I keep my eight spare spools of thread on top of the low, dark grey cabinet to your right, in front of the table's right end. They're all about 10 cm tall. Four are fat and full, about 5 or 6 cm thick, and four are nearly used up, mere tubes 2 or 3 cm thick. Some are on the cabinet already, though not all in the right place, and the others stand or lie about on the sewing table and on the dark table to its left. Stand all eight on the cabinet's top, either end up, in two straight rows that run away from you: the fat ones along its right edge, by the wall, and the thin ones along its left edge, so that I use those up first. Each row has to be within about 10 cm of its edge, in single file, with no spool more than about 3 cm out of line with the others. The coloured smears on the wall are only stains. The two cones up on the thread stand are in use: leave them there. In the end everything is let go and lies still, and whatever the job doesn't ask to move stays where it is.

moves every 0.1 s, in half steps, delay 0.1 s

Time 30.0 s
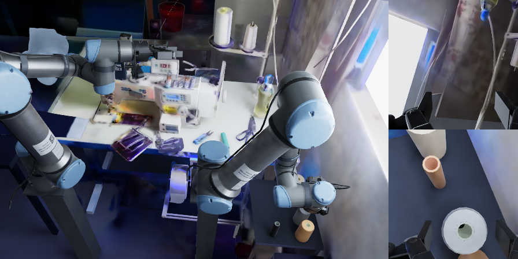C545 R625786420514593535593500462072 L493651503595516528468531590070

R500470500
R500472500500500500477
R498476500500500500477
R500484500500500500479
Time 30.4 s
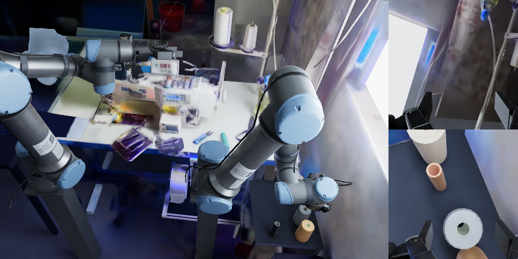C545 R625781420514593535593500462055 L493651503595516528468531590070

R500494500500500500494
hold
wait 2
R502498526500488500500
R498498585500460500500
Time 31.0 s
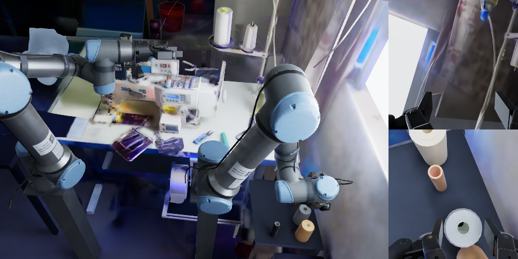C545 R625780420513593535593500463049 L493651503595516528468531590070

R491496637500436500500
R486496629500438500500
R492496570500466500500
R497498519500490500500
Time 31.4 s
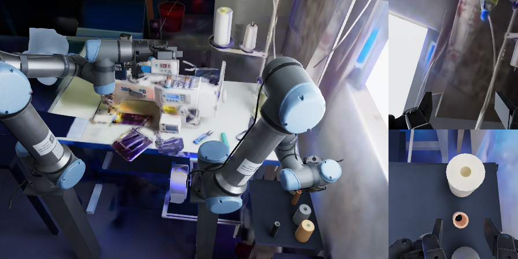C545 R623780441501593537600500497049 L493651503595516528468531590070

hold
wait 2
R500508500
R500518500
R498526500
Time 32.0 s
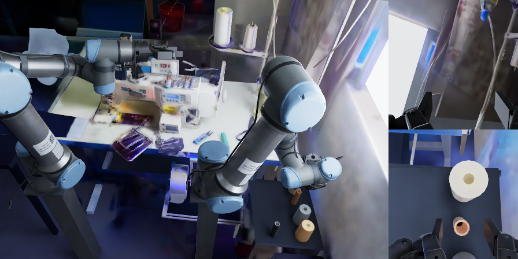C545 R624781441501593537600500497049 L493651503595516528468531590070

R496526501
R496526501
R498526500
R498528500
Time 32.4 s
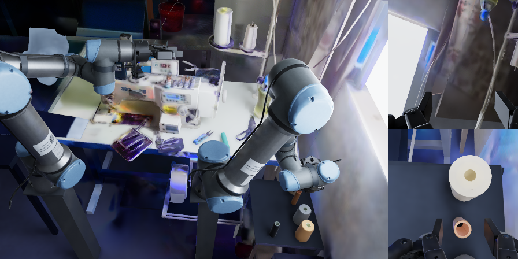C545 R624785441501593537600500496049 L493651503595516528468531590070

R498526500
R500518500
R500516500
R500516500
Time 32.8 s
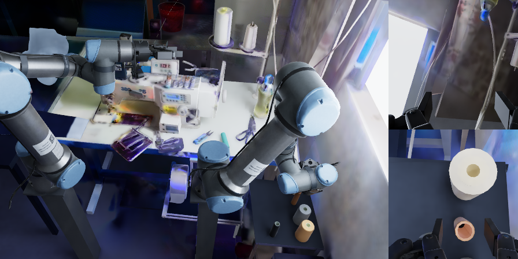C545 R623789441501593537600500496049 L493651503595516528468531590070

R500516500
R500514500
R500512500
R500508500
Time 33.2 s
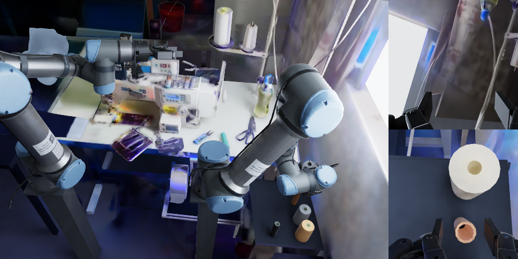C545 R623792441501593537600500496049 L493651503595516528468531590070

R500504500
R502502502500500500460
R500502502500500500460
R500500500500500500460
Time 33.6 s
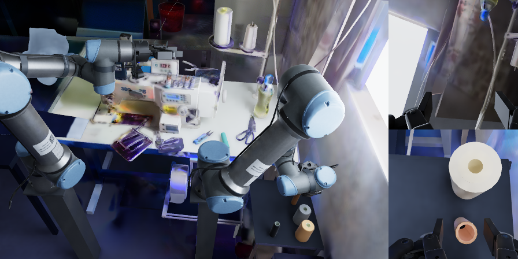C545 R623792441501593537600500496032 L493651503595516528468531590070

R500500500500500500469
R498500500500500500479
R498500500500500500479
R498488500500500500479
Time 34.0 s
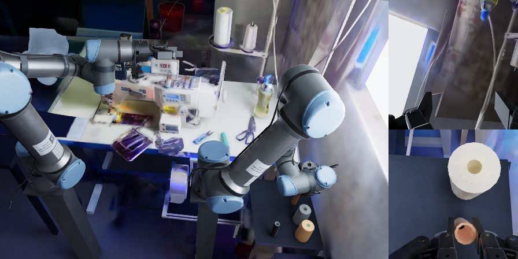C545 R623792441501593537600500496022 L493651503595516528468531590070

R500476500
R502466500
R502468500
R500480500
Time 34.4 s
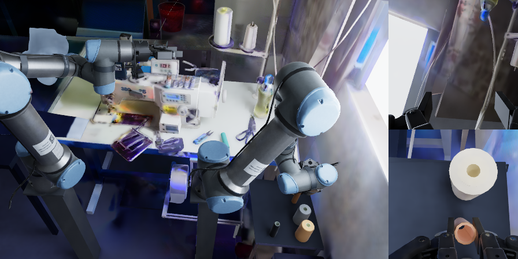C545 R623787441501593537600500496022 L493651503595516528468531590070

R500490500
hold
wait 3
R463508523500488502490
R388520563501464504490
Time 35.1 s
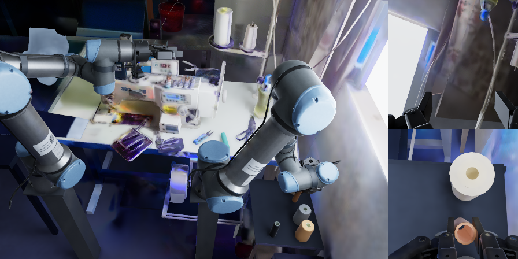C545 R622786442500593537600500497022 L493651503595516528468531590070

R357524573501454504490
R405514544500470502490
R473504510500492500490
hold
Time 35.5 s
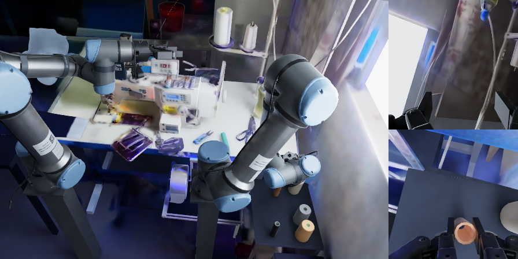C545 R604789451492593537598502517022 L493651503595516528468531590070

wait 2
R476506514500492500490
R432512536500476498490
R411512543501470496490
R443506524502480498490
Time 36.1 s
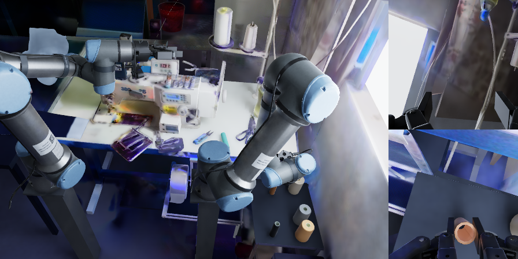C545 R595791456489593536596501528022 L493651503595516528468531590070

R483502507500494500490
hold
hold
hold
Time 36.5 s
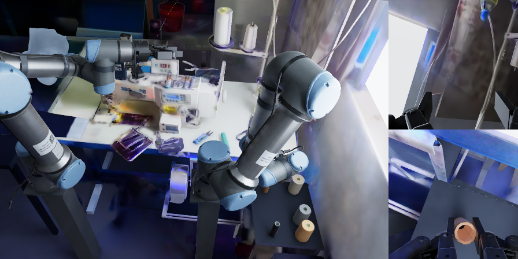C545 R593791456488593535595501531022 L493651503595516528468531590070

hold
R500500500500500498517
R500500500500500498517
R500500500500500500517
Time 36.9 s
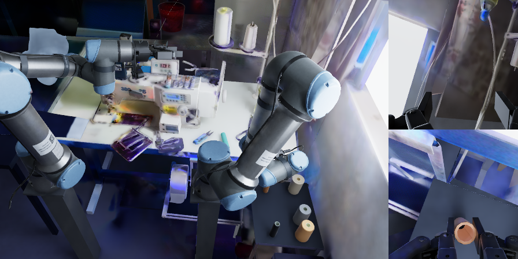C545 R593791456489593535595500531030 L493651503595516528468531590070

R498500500500500502509
hold
R500498500
R500486498
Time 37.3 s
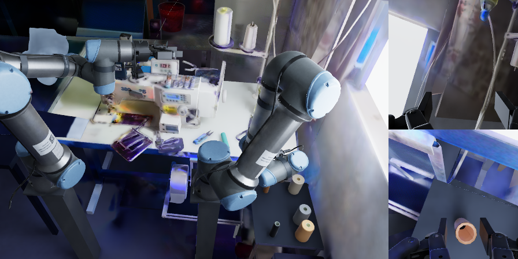C545 R593791457488593536595501531039 L493651503595516528468531590070

R500476498
R500466498
R500468500
R500466500
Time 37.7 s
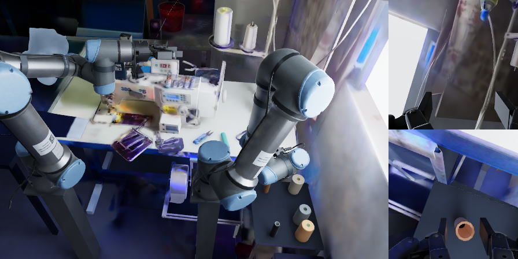C545 R593786456488593536595501531039 L493651503595516528468531590070

R500468500
R500474500
R500478500500500500531
R500478500500500500531
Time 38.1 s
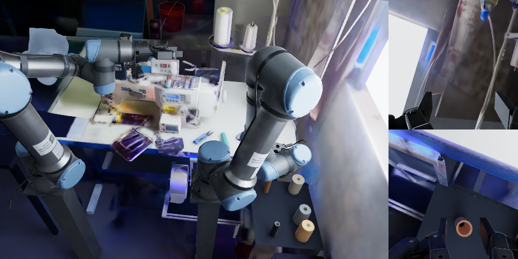C545 R593781456488593535595501531040 L493651503595516528468531590070

R502484502500500500530
R502492502500500498517
R502500502500500500505
hold
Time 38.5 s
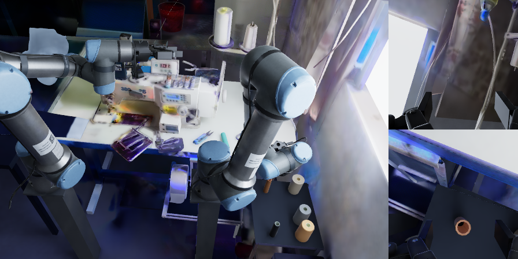C545 R593779456489593535595500531069 L493651503595516528468531590070

hold
hold
hold
L492498525496494501500
L463494594482476501500
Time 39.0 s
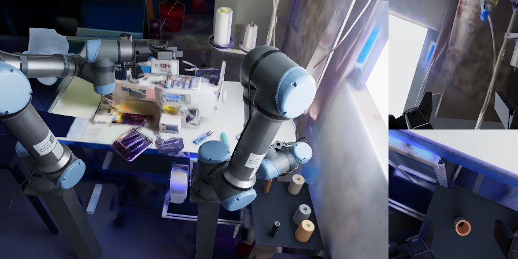C545 R593779456488593535595501531069 L493651503595516528468532589070

L417486686463452497500
L361480754449430493500
L396484677465450495500
L364484679462444491500
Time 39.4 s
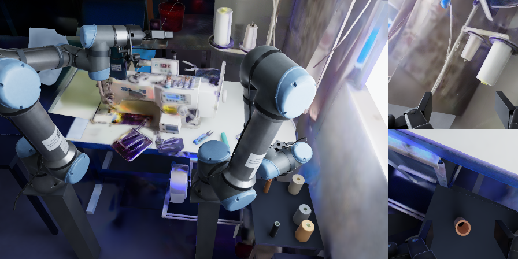C545 R593779456488593535595501531069 L472649541580525555441553561070

L326484684458436486500
L341484662464442487500
L348486625472450488500
L357488601476454487500
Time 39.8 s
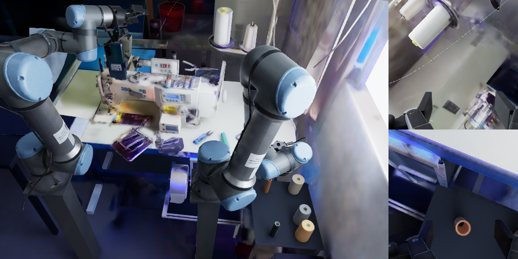C545 R593779456488593535595501531069 L449647565563533570432566530070

L351486600476454487500
L433494540489478493500
L483496508498494498500
hold
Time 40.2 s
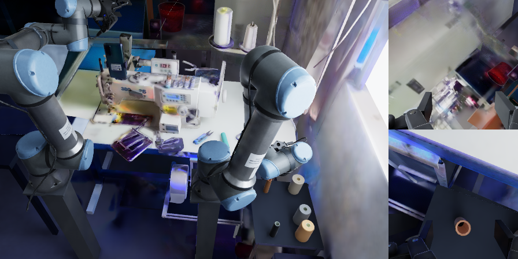C545 R593779456488593535595501531069 L431645577550537578432573509070

hold
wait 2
L480512519494494499500
L425552569477478495500
L339610634456452488500
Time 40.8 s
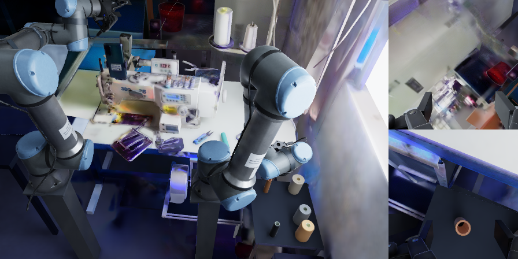C545 R593779456488593535595501531069 L423651584544543579433574497070

L245672678435426481500
L309628620454446486500
L261658607447436483500
L189706585436418479500
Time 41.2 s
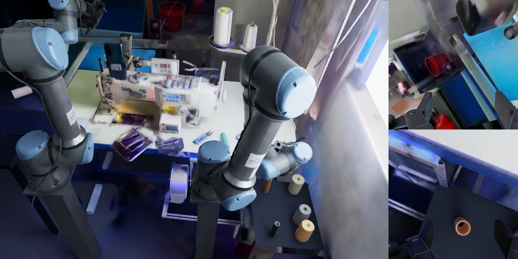C545 R593779456488593535595501531069 L391673605523562575446573457070

L221682572443426480500
L212692517443422480500
L178720469436412477500
L215692468445422482500
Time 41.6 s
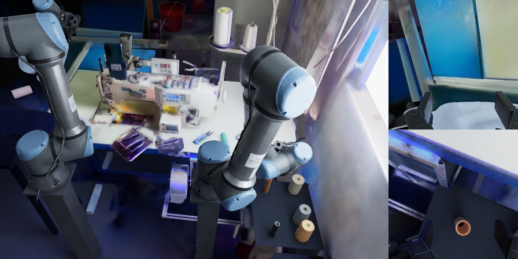C545 R593779456488593535595501531069 L330713613498588548495548412070

L245678425449428483500
L256680388449426481500
L283656398455434484500
L342624395464448487500
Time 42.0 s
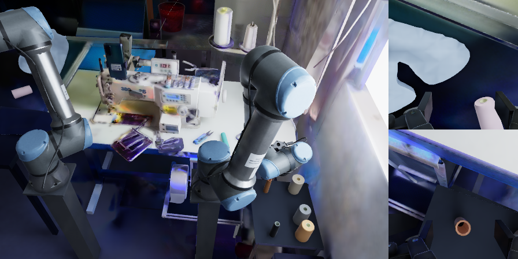C545 R593779456488593535595501531069 L283747594494599514543515411070

L375602401468456490500
L374602399470456488500
L449546453487480496500
L488512488
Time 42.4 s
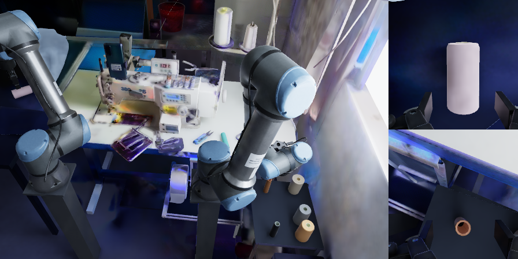C545 R593779456488593535595501531069 L266760581498600499561500421070

hold
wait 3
L500510500498502500500
L498520498
L497528496498504500500
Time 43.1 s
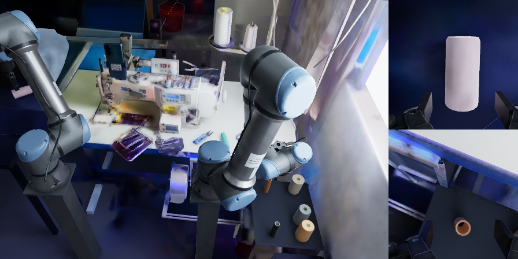C545 R593779456488593535595501531069 L266761581497600498560500420070

L497528496
L497530494
L497532496
L498532498
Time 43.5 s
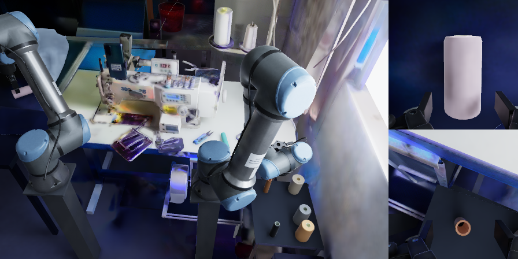C545 R593779456488593535595501531069 L266766580497600498560500420070

L500530498
L500520498
L500520498
L500520498
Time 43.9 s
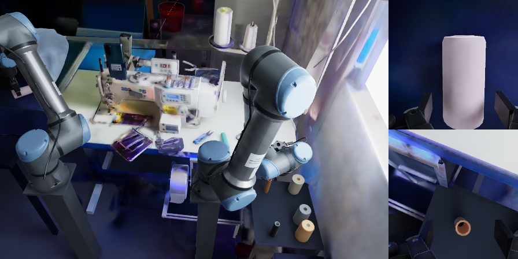C545 R593779456488593535595501531069 L266769580497600498560500420070

L500522498
L500518498
L500516498
L500512498
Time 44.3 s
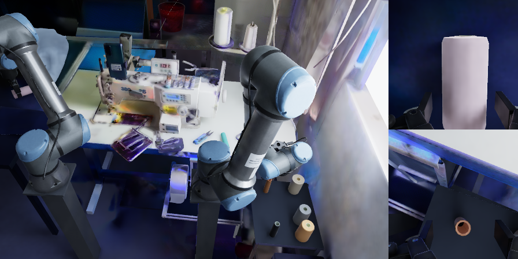C545 R593779456488593535595501531069 L266772580497600498560500420070

L500508498
L500506498500502500460
L500504498500502500460
L500502498500500500460
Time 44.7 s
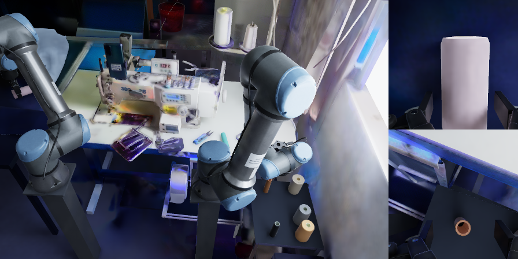C545 R593779456488593535595501531069 L266773580497600498559500419053

L500500500500500498460
L500500500500500500460
L500500500500500500460
L500488500500500500460
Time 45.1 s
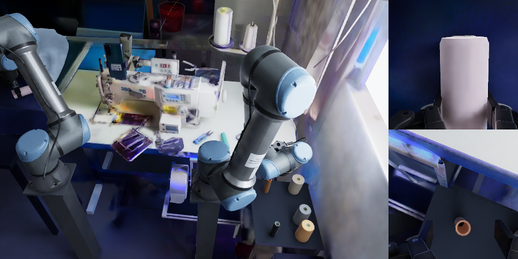C545 R593779456488593535595501531069 L266773580497600498559500419045

L502476500
L500464502
L496462503
L498474502
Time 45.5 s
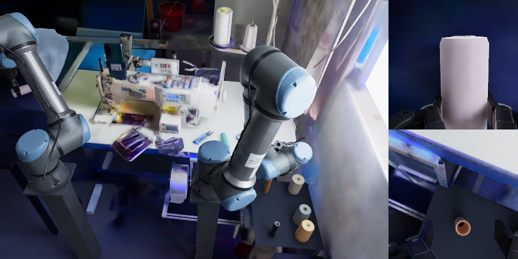C545 R593779456488593535595501531069 L266769580498600497559499419045

L498486502
L498492502
L498494502
L498496502
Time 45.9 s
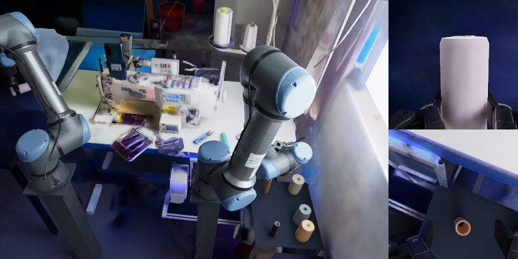C545 R593779456488593535595501531069 L266767580498600498559499419045

hold
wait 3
L518482514502502500490
L574432550508510501490
L661358596518520497490
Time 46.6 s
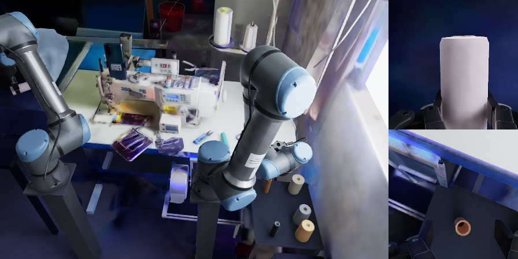C545 R593779456488593535595501531069 L269764583498600499558501418045

L756286621526532496490
L691346580518524495490
L739316561521528495490
L812276532525536488490
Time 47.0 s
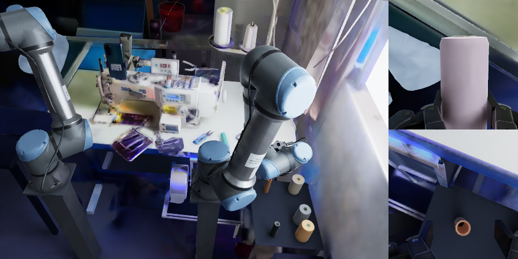C545 R593779456488593535595501531069 L305734599501599512544510411045

L782300524523532491490
L793300472520534487490
L825282415522540483490
L790306420520536485490
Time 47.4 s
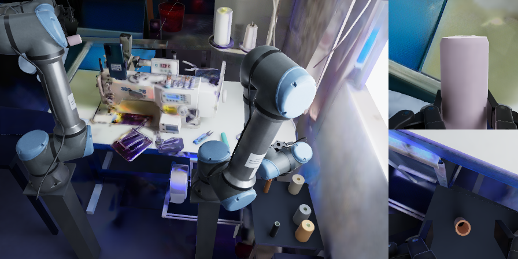C545 R593779456488593535595501531069 L367690597515595526522522405045

L753326379518534485490
L745332338516534482490
L717352352514532484490
L657384356510526486490
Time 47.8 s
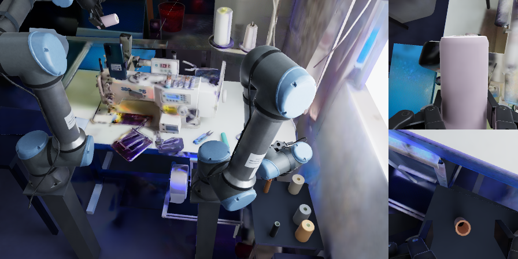C545 R593779456488593535595501531069 L413658571531590532504532405045

L622410365507522489490
L622406361508522487490
L550460438503510493490
L512492486
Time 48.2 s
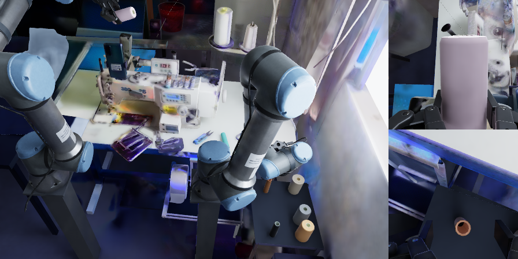C545 R593779456488593535595501531069 L430645552540586531496536407045

L502504498
hold
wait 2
L526514498497504496490
L599542488488518490490
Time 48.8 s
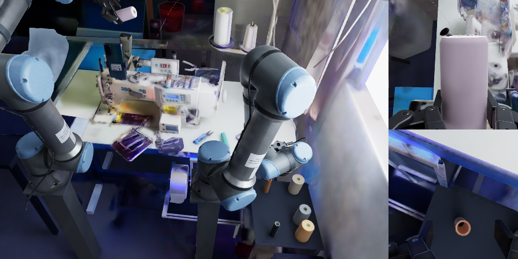C545 R593779456488593535595501531069 L431645551541586531495535407045

L696582460479536479490
L781616413466550473490
L696582428477534481490
L707594392471538484490
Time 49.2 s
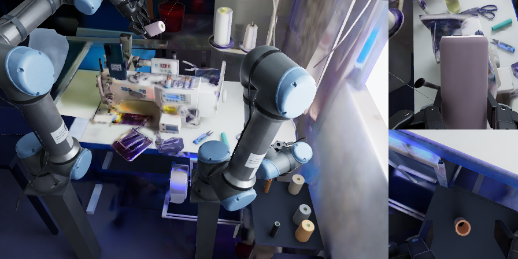C545 R593779456488593535595501531069 L471662540557582504476522405045

L724610345465542483490
L698596357468538486490
L656584350470532490490
L629576354475528494490
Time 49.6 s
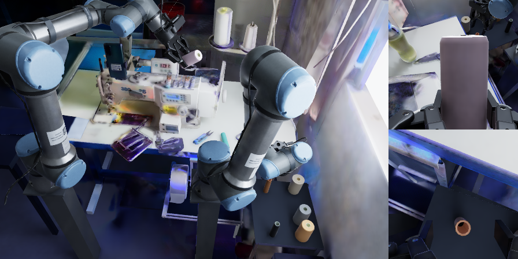C545 R593779456488593535595501531069 L502677518561576479458509410045

L629578344473530492490
L553536430488512498490
L512510482
hold
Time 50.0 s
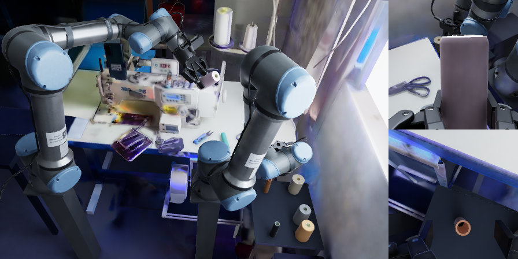C545 R593779456488593535595501531069 L518687499560571463447500415045

hold
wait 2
R500494502
R500480512502496500500
R498458529504492499500
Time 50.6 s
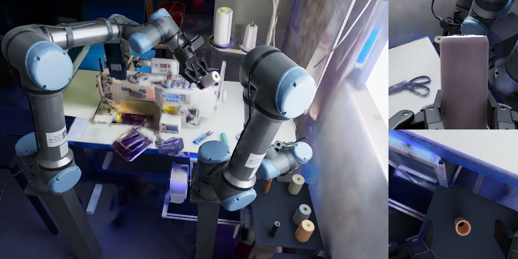C545 R593778457488593535595501531069 L518687499560571463447500415045

R494436545506488497500
R486418555508488499500
R476402558508486499500
R464390558508484501500
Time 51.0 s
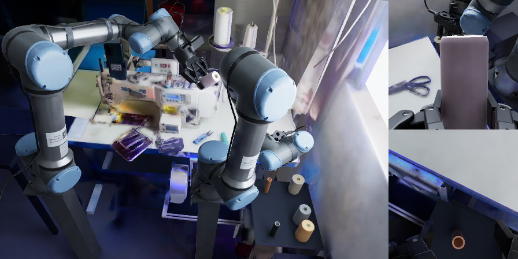C545 R590765465485591538593499538069 L518687499560571463447500415045

R453384553508480499500
R442384545510482501500
R432388534510482501500
R428396522510484501500
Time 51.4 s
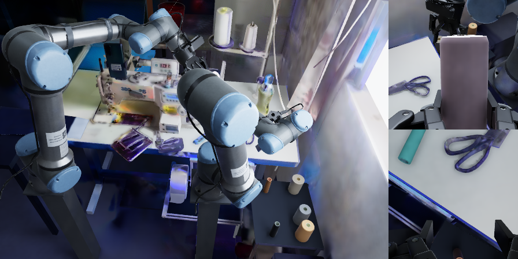C545 R580744473481589541588497548069 L518687499560571463447500415045

R429410512508484499500
R438426505506486501500
R450444501504490501500
R467466499504494501500
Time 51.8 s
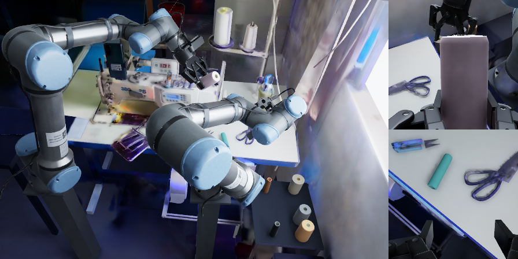C545 R569730475476587543583495556069 L518687499560571463447500415045

R486484500
R496496501
hold
hold
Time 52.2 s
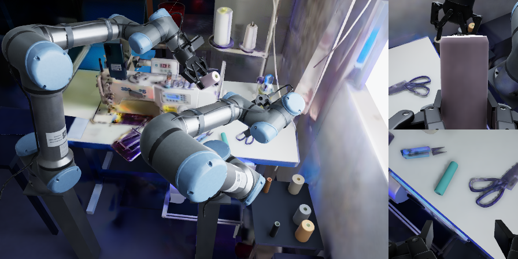C545 R567728475476587544582494556069 L518687499560571463447500415045

hold
R488474518502494502500
R458408559507480509500
R407322598515464518500
R354254606520452525500
R390328562513466518500
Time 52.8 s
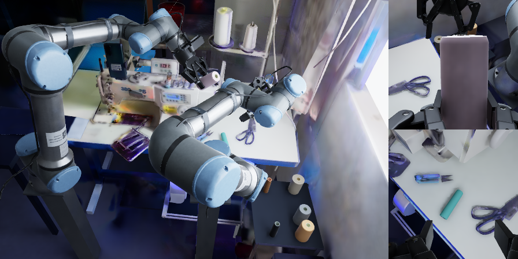C545 R549697490457579543569497573069 L518687499560571463447500415045

R380326533511466521500
R380338507507468521500
R375328502509466521500
R442424492503484510500
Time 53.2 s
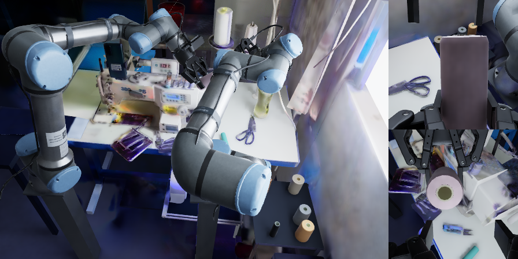C545 R530669492440571537554501584069 L518687499560571463447500415045

R485480496
hold
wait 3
R493512507
R474538518498500498500
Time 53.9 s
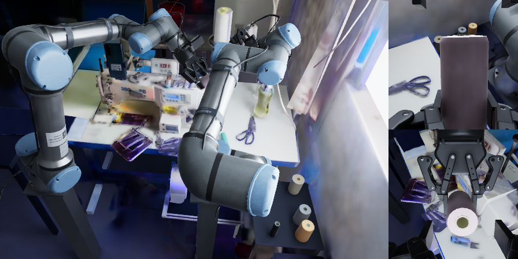C545 R528668492440571537553501585069 L518687499560571463447500415045

R457560526
R457556522
R477530511
R492510501
